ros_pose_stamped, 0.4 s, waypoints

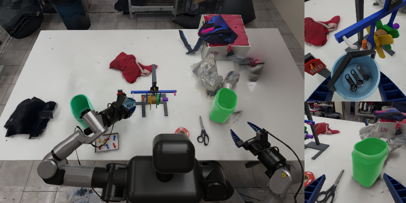R 244 -418 245, 90 35 -28, 37 -93 2, 102. L 412 180 213, 69 -48 -55, -58 -82 -1, 64. Camera -125 43 1157, 51 0 -86, -1 -100 -1
right_pose: {position: {x: 0.2441, y: -0.4182, z: 0.2448}, orientation: {x: -0.785, y: -0.157, z: -0.591, w: 0.103}}
right_gripper: {position: 0.1022}
left_pose: {position: {x: 0.4123, y: 0.1795, z: 0.2125}, orientation: {x: 0.839, y: -0.267, z: 0.453, w: 0.140}}
left_gripper: {position: 0.0641}

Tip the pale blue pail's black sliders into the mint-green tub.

left_pose: {position: {x: 0.4120, y: 0.1823, z: 0.2168}, orientation: {x: 0.838, y: -0.264, z: 0.455, w: 0.142}}
left_gripper: {position: 0.0496}
